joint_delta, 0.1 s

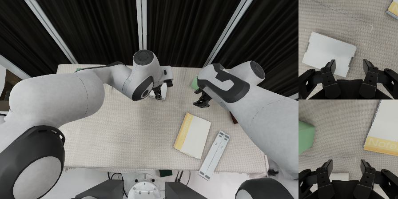R joints 12 16 -17 -128 38 139 21, 545 -248 113, 6 32 -95, -98 17 0, 56. L joints 10 34 -37 -112 17 148 0, 580 -53 97, 7 -22 -97, -98 -19 -2, 56. Camera 234 -2 863, 36 0 -93, 4 -100 2

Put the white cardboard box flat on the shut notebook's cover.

R515592544608539492538499 L597586437583468436719499
